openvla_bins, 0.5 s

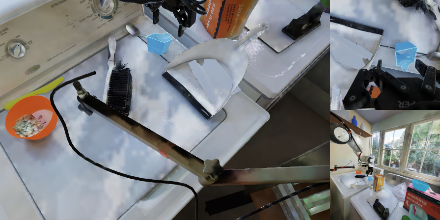R 9 -230 597, -4 51 86, -81 -52 27, 78. Camera 533, 0 -46 -89

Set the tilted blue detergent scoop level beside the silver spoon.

122 119 136 114 111 119 254
